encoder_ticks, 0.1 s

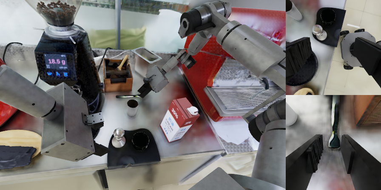R joints 25 62 -100 -71 -106 58 -138, 662 -351 29, 7 61 -79, 96 -26 -11, 31. L joints -29 79 -18 -100 -92 74 -20, 402 -51 206, -5 -43 -90, -99 11 0, 72. Base. Head -30 48. Camera 210 -26 574, 57 -42 -71, -48 -87 14
2329,2757,915,1237,842,2704,476,31,1719,2943,1842,911,1005,2894,1826,72,0,0,2048,1707,2594

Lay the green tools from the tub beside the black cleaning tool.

2385,2759,867,1215,830,2715,536,30,1719,2943,1842,911,1005,2894,1826,72,0,0,2048,1708,2594
